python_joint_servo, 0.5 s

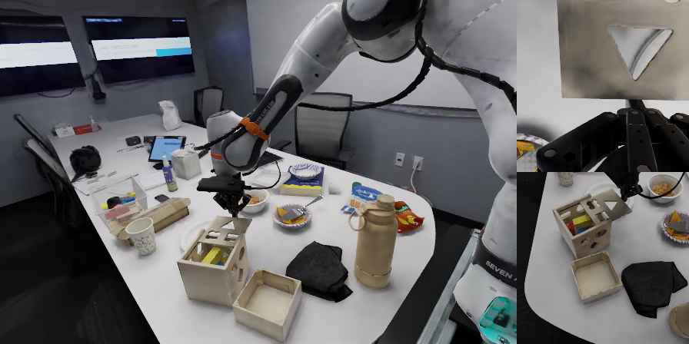R joints -14 45 29 -101 -31 140 89, 636 147 126, 0 1 -100, 84 54 1, 0. Camera 32 516 603, 71 -57 -42, -66 -75 -10
arm.servo_j([-0.239, 0.785, 0.498, -1.771, -0.549, 2.435, 1.550])
arm.gripper.move(0.000)

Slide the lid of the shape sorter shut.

arm.servo_j([-0.177, 0.758, 0.496, -1.826, -0.561, 2.457, 1.642])
